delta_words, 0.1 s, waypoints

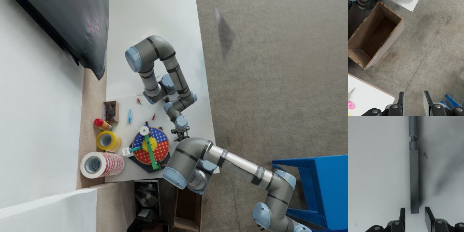R 45 1398 257, -1 100 -1, -97 -1 -23, 30. L 445 1039 -232, -1 100 1, 83 0 56, 29. Camera 1429, 0 96 26, 100 0 0

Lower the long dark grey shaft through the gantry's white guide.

R left 1 down 8 cw 1 tipleft 1 open 1 L right 1 tipaway 0
